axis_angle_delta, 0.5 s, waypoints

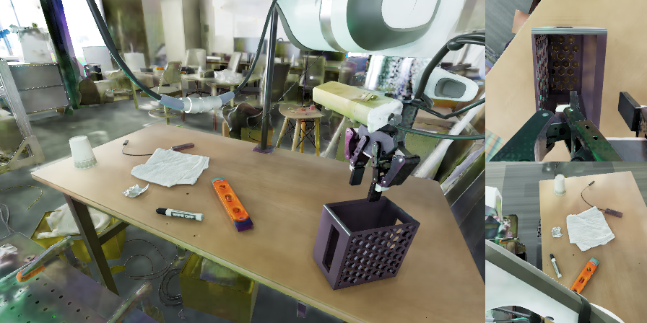R 492 -387 170, 0 0 -100, 73 68 0, 45. Camera 65 -371 401, 78 43 -45, 50 -87 2

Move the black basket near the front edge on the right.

position: 0.5 0.3 -6.0; gripper: 4.5
